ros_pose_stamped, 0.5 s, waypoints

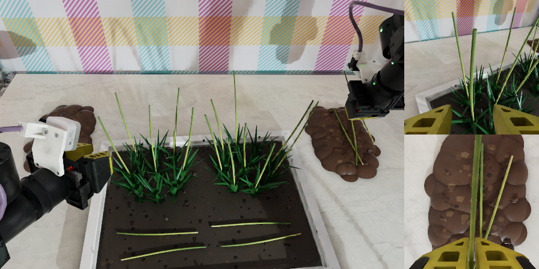R 479 -341 95, 31 6 -95, 6 -100 -5, 3. L 319 172 164, 85 -46 -27, -45 -89 9, 35. Camera -30 -1 585, 68 -1 -73, -1 -100 0
right_pose: {position: {x: 0.4785, y: -0.3414, z: 0.0950}, orientation: {x: -0.987, y: -0.025, z: -0.159, w: 0.028}}
right_gripper: {position: 0.0028}
left_pose: {position: {x: 0.3187, y: 0.1723, z: 0.1639}, orientation: {x: 0.781, y: -0.158, z: 0.579, w: 0.175}}
left_gripper: {position: 0.0346}

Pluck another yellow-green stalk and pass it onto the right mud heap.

right_pose: {position: {x: 0.4777, y: -0.3447, z: 0.0493}, orientation: {x: -0.995, y: 0.012, z: -0.096, w: 0.005}}
right_gripper: {position: 0.0003}
left_pose: {position: {x: 0.3276, y: 0.1741, z: 0.1760}, orientation: {x: 0.756, y: -0.157, z: 0.614, w: 0.164}}
left_gripper: {position: 0.0363}
